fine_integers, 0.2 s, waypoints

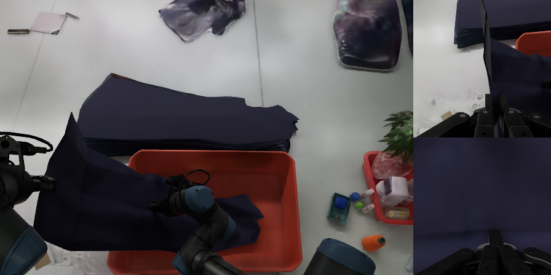R 441 256 127, 8 56 -82, 2 -83 -56, 0. L 385 460 556, 43 7 -90, -1 -100 -8, 9. Camera 146 52 1277, 47 3 -88, 6 -100 0
44148,25567,12749,-25389,89,-1051,28,38550,45974,55628,-29919,417,-6689,907

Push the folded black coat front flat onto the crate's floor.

44145,25674,12437,-25403,120,-1056,0,38553,45659,55653,-29910,425,-6672,13
